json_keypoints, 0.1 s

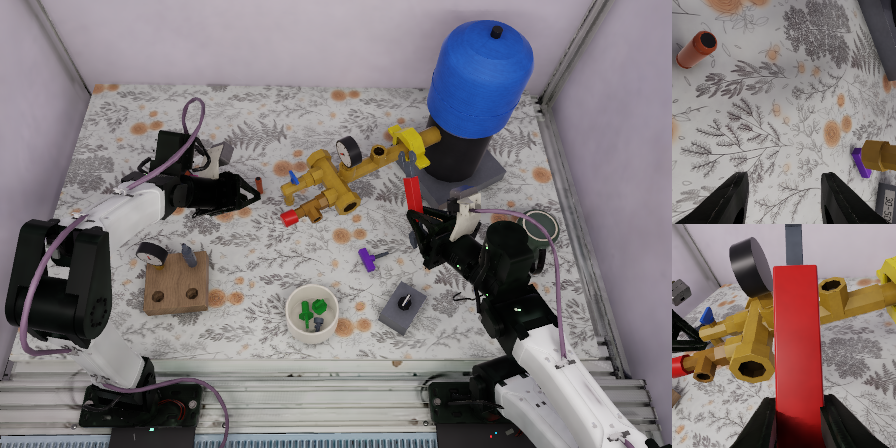R 270 -170 225, 80 56 -23, 49 -82 -29, 18. L 373 136 115, 35 -66 -66, -17 -74 65, 36. Camera -161 4 956, 49 -4 -87, -1 -100 4
{"right": {"points": [174.6, -237.5, 252.3, 261.0, -154.9, 230.7, 279.7, -186.1, 219.6]}, "left": {"points": [330.4, 215.8, 194.0, 367.9, 115.5, 133.1, 377.7, 157.1, 96.5]}}

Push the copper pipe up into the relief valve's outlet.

{"right": {"points": [174.6, -237.5, 252.3, 265.4, -162.2, 228.2, 275.3, -178.6, 222.4]}, "left": {"points": [342.6, 219.1, 192.3, 379.2, 122.3, 125.4, 373.7, 163.0, 87.1]}}
